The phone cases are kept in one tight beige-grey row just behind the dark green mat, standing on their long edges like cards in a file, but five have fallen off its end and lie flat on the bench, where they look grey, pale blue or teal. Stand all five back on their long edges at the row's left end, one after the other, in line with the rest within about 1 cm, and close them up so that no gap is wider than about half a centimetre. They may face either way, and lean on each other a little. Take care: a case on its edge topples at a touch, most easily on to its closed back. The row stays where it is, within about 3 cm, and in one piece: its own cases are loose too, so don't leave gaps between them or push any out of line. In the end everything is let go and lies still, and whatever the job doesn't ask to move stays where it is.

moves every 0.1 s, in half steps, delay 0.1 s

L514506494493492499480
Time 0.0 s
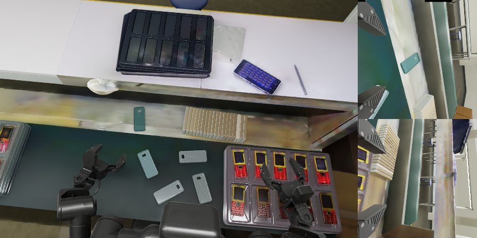C567 R602753318485527595599501515108e580770186 L433787337530556577592503462108e419775210

L528512487487482499480
L550510484482476499483
L561516478481472497492
L548496492489484498500
L545502487487482496500e448492536
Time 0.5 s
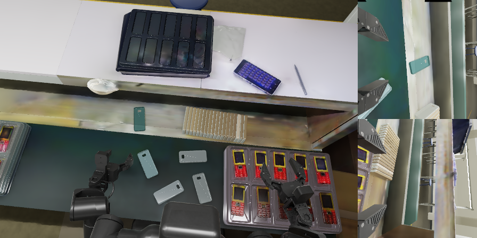C567 R602753318485527595599501515108e580770186 L441792332516566573598498481088e427780217

L519506491483482501500e405478551
L531512475470468500500e405476562
L546510461462456497500e402472565
L563518443450442495500e390462576
L570534423436432493500e283374630
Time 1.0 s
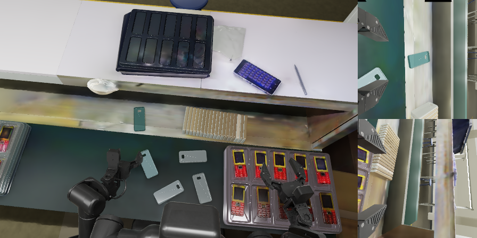C567 R602753318485527595599501515108e580770186 L450792335511567573599497488088e419778224

L572560401420424492500e222252747
L552614366401422493500e264206808
L484662349391422509500e324202792
L412708341379406528500e408166825
L355710362390408540500e443202763
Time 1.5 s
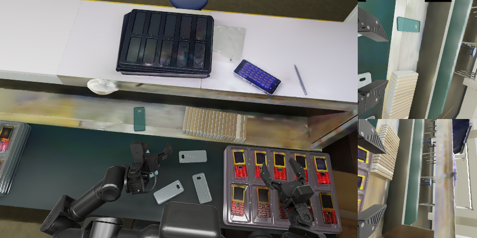C567 R602753318485527595599501515108e580770186 L484775338524564573596475490088e397765249

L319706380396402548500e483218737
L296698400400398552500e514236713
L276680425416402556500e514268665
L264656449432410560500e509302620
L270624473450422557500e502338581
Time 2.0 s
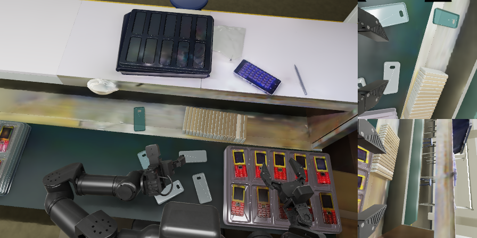C567 R602753318485527595599501515108e580770186 L496789322518587547596474511088e396742281

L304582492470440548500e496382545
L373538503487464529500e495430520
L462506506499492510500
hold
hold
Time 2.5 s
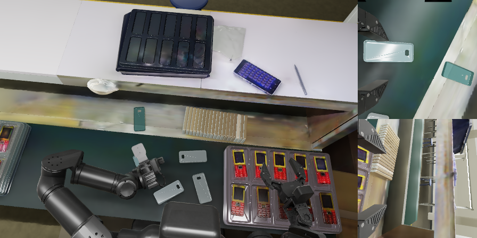C567 R602753318485527595599501515108e580770186 L469802320486594531591500542088e396724290

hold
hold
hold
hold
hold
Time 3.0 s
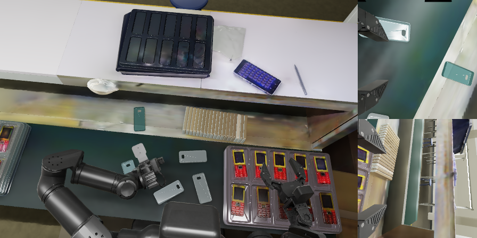C567 R602753318485527595599501515108e580770186 L469802320486594531591500542088e396724290

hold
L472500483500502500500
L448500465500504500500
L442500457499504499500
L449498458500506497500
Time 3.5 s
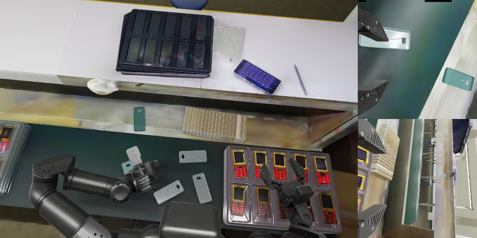C567 R602753318485527595599501515108e580770186 L462802315486594531592501540088e390723284

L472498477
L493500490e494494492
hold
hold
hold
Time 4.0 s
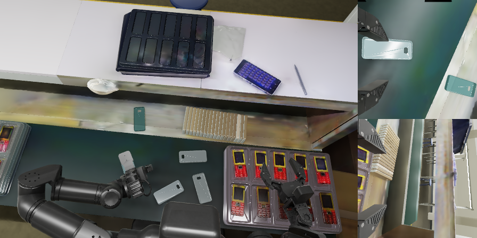C567 R602753318485527595599501515108e580770186 L457802312487594532592500538088e383721274

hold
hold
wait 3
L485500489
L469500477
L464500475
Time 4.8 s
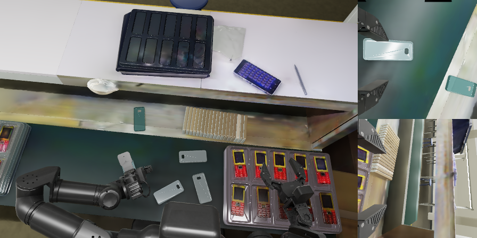C567 R602753318485527595599501515108e580770186 L455802310488594532593499538088e382720272

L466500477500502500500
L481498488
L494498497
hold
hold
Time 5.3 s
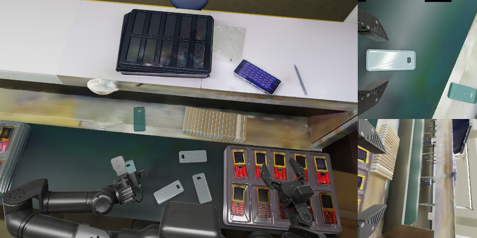C567 R602753318485527595599501515108e580770186 L450802306488594532593499537088e377720261

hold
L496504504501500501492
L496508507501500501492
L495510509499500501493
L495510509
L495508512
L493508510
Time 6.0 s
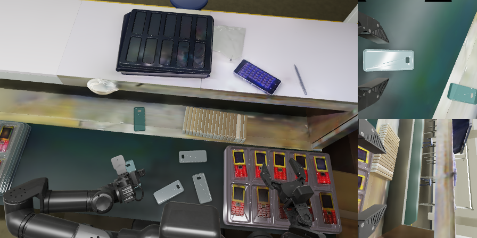C567 R602753318485527595599501515108e580770186 L449804308488594532593500537080e377720261

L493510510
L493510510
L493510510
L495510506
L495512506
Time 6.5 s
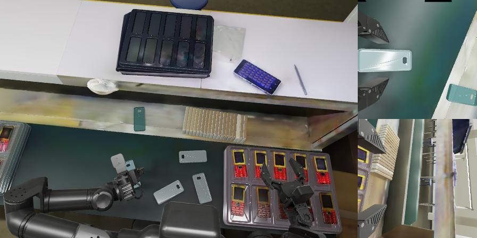C567 R602753318485527595599501515108e580770186 L448806310488594532593500537080e377720262

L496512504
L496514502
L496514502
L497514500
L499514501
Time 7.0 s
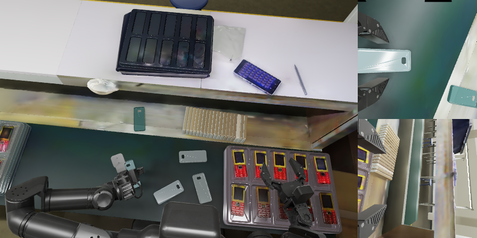C567 R602753318485527595599501515108e580770186 L448809311488594532593500537080e378720263

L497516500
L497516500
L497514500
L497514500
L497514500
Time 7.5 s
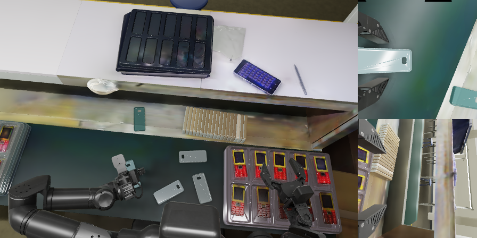C567 R602753318485527595599501515108e580770186 L448812311488594532593500537080e378721264

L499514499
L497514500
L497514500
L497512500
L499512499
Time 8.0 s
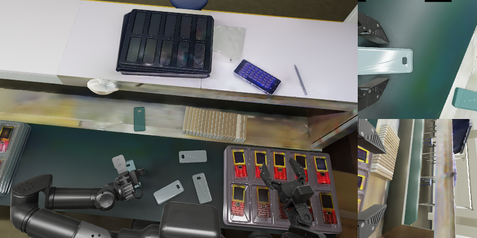C567 R602753318485527595599501515108e580770186 L448815311488594532593500537080e379722266

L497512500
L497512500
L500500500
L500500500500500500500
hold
